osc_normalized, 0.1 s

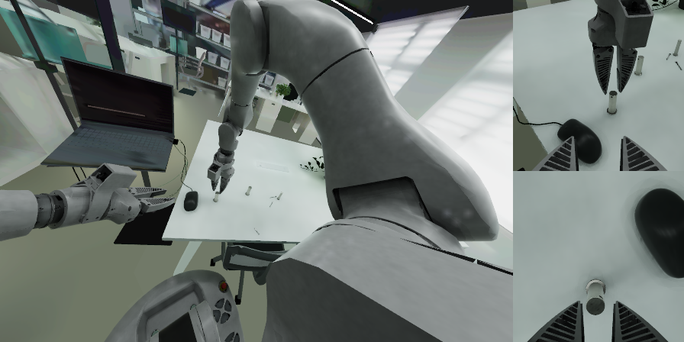R 480 -277 84, 0 0 -100, 81 58 0, 28. L 415 -48 206, 33 -75 -57, -91 -41 0, 41. Base. Head -38 45. Camera 51 -15 659, 53 -59 -61, -53 -79 31

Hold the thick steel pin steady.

[0.001, -0.006, 0.007, 0.000, 0.000, 0.000, 0.48, 0.000, 0.000, 0.000, 0.000, 0.000, 0.000, 0.29, 0.000, 0.000, 0.000, 0.000, 0.000]
